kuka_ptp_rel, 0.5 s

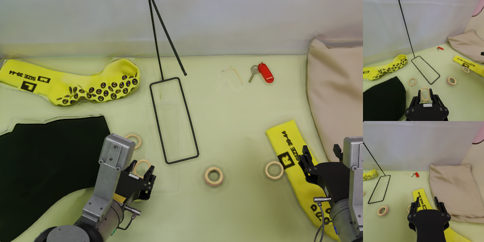R joints -31 16 7 -130 18 40 -4, 403 -260 111, 85 3 -52, 4 -100 0, 51. L joints 16 24 26 -125 -25 49 16, 382 87 68, 70 -29 -65, -38 -92 0, 30. Camera 154 -5 851, 39 2 -92, 1 -100 -1

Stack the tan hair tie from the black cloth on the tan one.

R: GRIP(52.5)
L: PTP_REL {A1 -2.20, A2 -0.57, A3 7.46, A4 1.52, A5 1.24, A6 -1.24, A7 -0.17}
L: GRIP(28.9)
